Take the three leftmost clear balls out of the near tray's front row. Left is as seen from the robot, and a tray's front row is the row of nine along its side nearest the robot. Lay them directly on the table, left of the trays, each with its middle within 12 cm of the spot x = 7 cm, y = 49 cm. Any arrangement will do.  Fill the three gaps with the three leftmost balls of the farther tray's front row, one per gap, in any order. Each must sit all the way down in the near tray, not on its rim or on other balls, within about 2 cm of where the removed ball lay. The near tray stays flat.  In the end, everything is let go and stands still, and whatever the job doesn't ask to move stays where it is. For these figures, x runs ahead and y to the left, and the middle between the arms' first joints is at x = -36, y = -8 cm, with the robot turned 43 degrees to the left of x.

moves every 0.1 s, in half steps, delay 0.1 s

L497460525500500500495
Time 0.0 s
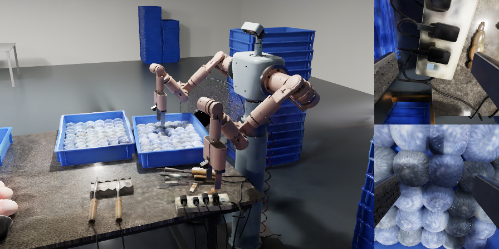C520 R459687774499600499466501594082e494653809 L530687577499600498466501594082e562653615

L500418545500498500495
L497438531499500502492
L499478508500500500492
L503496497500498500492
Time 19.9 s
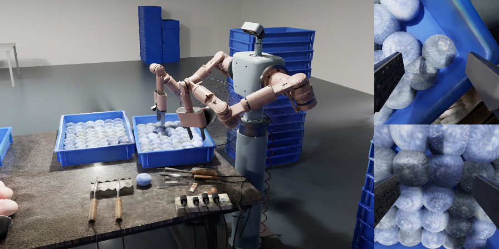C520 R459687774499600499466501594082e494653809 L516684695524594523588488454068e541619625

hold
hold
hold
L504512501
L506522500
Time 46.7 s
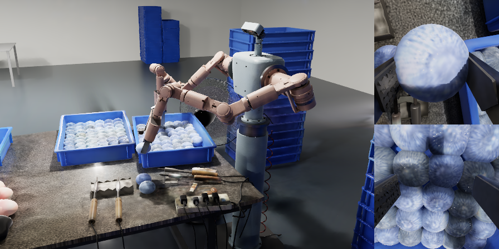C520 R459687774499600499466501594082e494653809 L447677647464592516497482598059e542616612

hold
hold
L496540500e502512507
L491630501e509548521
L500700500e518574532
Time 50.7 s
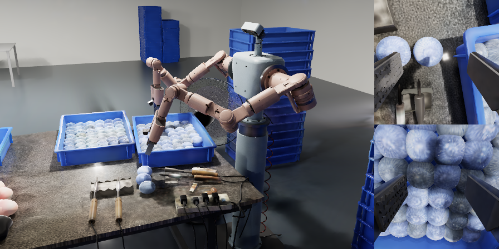C520 R454677770499600499466501594064e488645805 L452677644463592516497482598072e544621605

R500500500500500500494
hold
hold
hold
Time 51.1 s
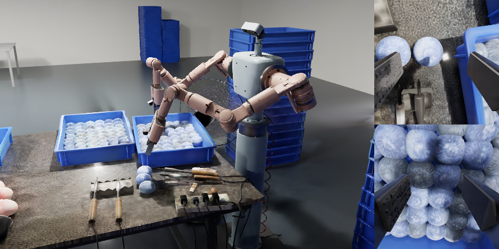C520 R454677770499600499466501594058e488644805 L452677644463592516497482598072e544621605

R497500497e498498499
R490500492498500499500e497496497
R478498483496502500500e495492492
R466496477493504502500e492486486
R454494468491506501500e489482483
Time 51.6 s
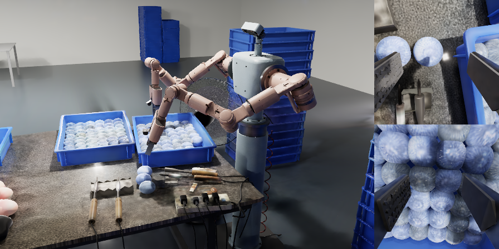C520 R452677769499600498467502594057e487644804 L452677644463592516497482598072e544621605

R446494463491506501500e486476480
R439492456489506502500e485472477
R432492453488508504500e484468475
R428494452488508504500e483464470
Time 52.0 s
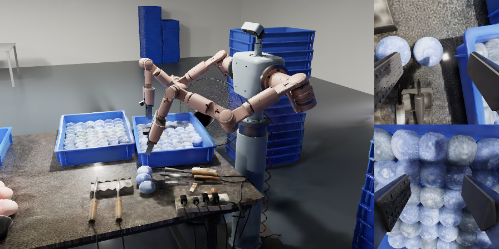C520 R439676760497599490472509595057e484638800 L452677644463592516497482598072e544621605

R425494449490508505500e482458468
R423494448490510503500e483452466
R423496448490508503500e483450464
R423498450492508505500e485448465
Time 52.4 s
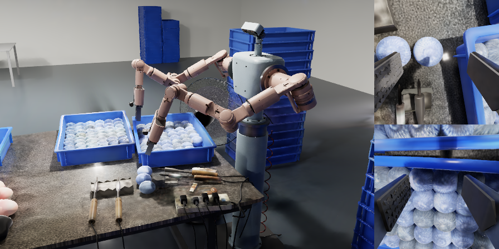C520 R423675750494598483477516596057e481630793 L452677644463592516497482598072e544621605

R426500451493508506500e487446465
R434504454493508506500e490444464
R439506456495506507500e492442465
R446508461498506506500e492436463
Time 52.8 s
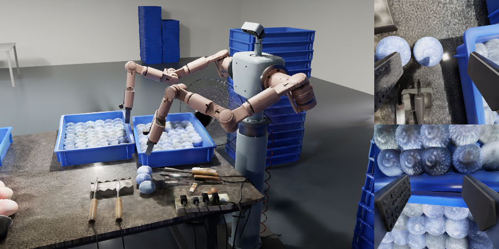C520 R409677741489597478482519596057e478619786 L452677644463592516497482598072e544621605

R454508464500504506500e494432464
R463510467502502507500e498434465
R470510472504502508500e502436467
R479512475505500508500e505436470
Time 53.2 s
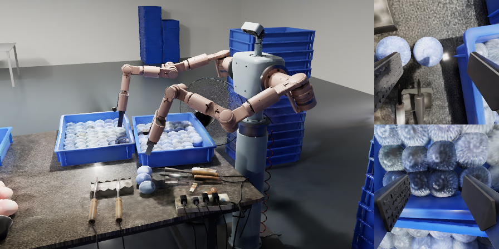C520 R399680734483596480484518597057e478606779 L452677644463592516497482598072e544621605

R487512478505498508500e506438472
R490510488507498509500e509440471
R497510490507498509500e510440472
R507508488506496507500e513442475
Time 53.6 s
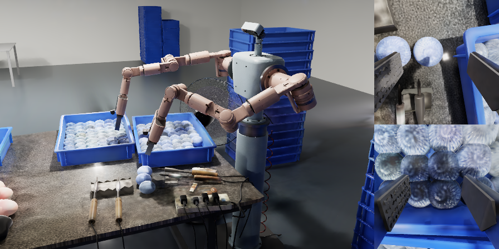C520 R397683731477596484482512598057e479594774 L452677644463592516497482598072e544621605

R510504495508496507500e514450480
R511506498508496507500e516450480
R515504501508496507500e516452480
R515504501506494507500e514458484
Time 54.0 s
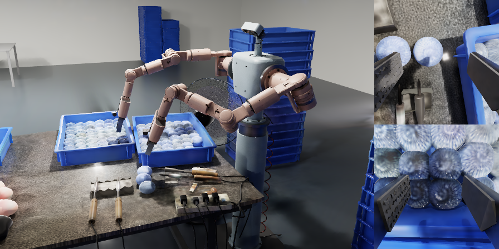C520 R399685730473596488479506598057e482583769 L452677644464592516497482598072e544621605

R514500503506496507500e513462488
R513500505504496506500e512468490
R512500502503496503500e510476491
R509500503504498501500e507486494
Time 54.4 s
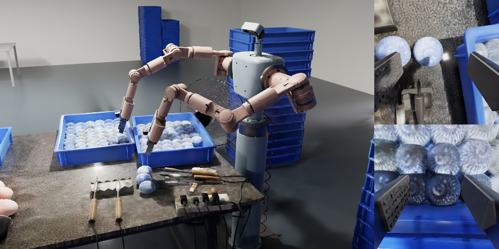C520 R402686731470595491475501597057e484577767 L452677644464592516497482598072e544621605

R504500501e503492497
Re503494499
hold
hold
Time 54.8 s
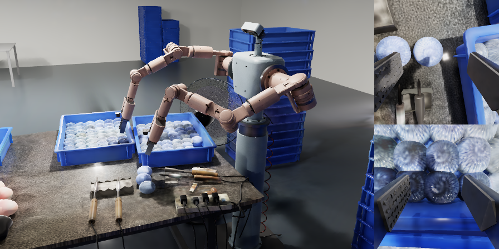C520 R403686731469595492474500597057e485575766 L452677644464592516497482598072e544621605

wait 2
R505510504
R510518508500502500500
R512522509500504500500
R507512505
R505512504
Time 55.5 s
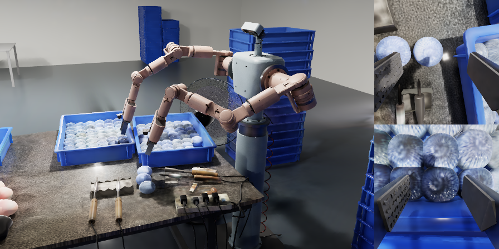C520 R404689733469595493476500597057e485575766 L452677644464592516497482598072e544621605

R506514507
R508516507500502500500
R506514507
R505512504
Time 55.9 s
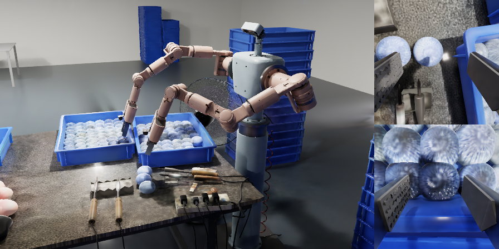C520 R405692734469595493476500597057e485575766 L452677644464592516497482598072e544621605

R505510504500502500500
R504510506
R504510506501502498500
R505510504
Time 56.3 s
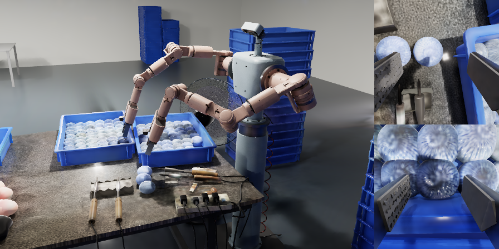C520 R406693734469595493477500597057e485575766 L452677644464592516497482598072e544621605

R503508503
R503508503
R503508503
R503506503500502500500
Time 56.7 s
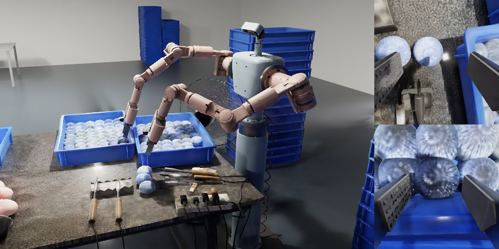C520 R407694735469595493478500598057e485575766 L452677644464592516497482598072e544621605

R503506503
R502506501
R500504500
R498504499
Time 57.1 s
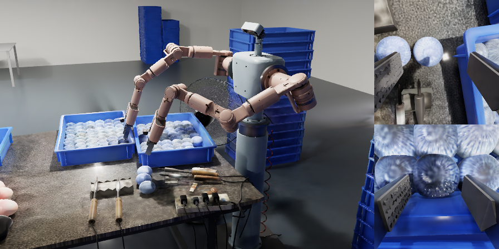C520 R407696735469595493479500598057e485576766 L452677644464592516497482598072e544621605

R497506501
R497506501
R498506499
R500506500
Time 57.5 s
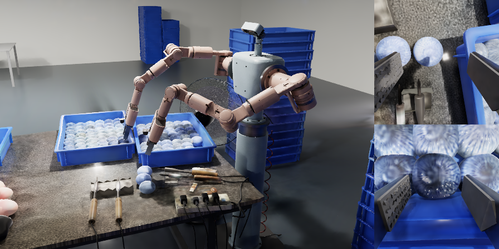C520 R407697735469595493479500598057e485577766 L452677644464592516497482598072e544621605

R499506502
R498504499
R498504499
R498504499
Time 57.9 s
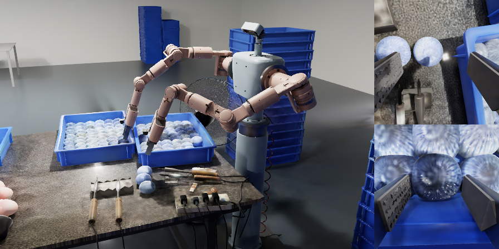C520 R407698735469595493478500598057e484578766 L452677644464592516497482598072e544621605

hold
hold
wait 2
R499506502
R497512503
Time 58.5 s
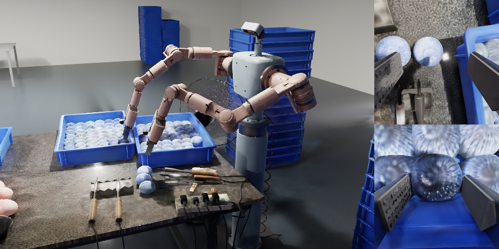C520 R406698735469595493479500598057e484579766 L452677644464592516497482598072e544621605

R497516503
R496516505498502499500
R497516503
R497514501
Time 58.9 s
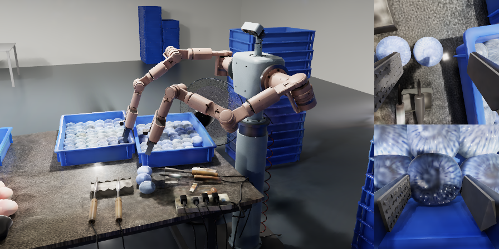C520 R405701736469595493479500598057e483581766 L452677644464592516497482598072e544621605

R496512499
R496512500
R498514499
R498512499
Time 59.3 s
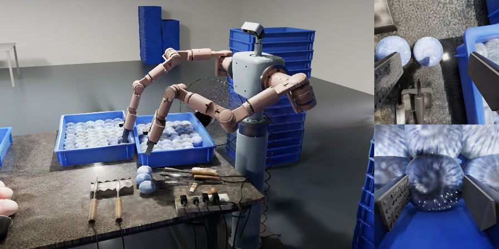C520 R405703735469595493479501598057e483584767 L452677644464592516497482598072e544621605

R497512501
R497512501
R497514501
R498514499
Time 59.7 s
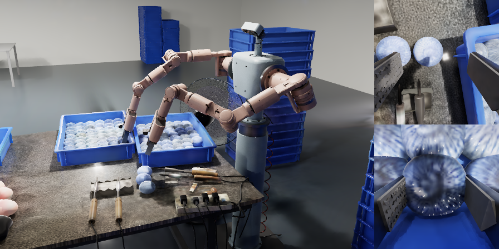C520 R404705735469595493479501598057e482587767 L452677644464592516497482598072e544621605

R498512499
R497512501
R497512501
R497514501
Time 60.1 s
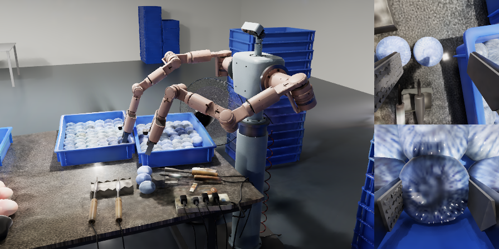C520 R403708735469595493479501598057e482590767 L452677644464592516497482598072e544621605

R497514501
R497514501
R498508499501500498495
R500506500503498499495
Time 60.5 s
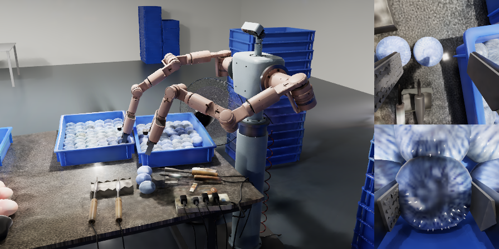C520 R402709735469595493480501598057e482592767 L452677644464592516497482598072e544621605

R500500500500500500492
R500500500500500500495
R500500500500500500495
R500504500500500500506
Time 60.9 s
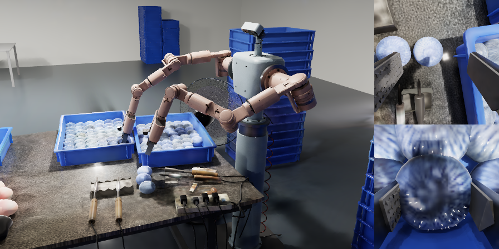C520 R402708734469595493479501598055e482592767 L452677644464592516497482598072e544621605

hold
hold
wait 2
R498464499
R496430499
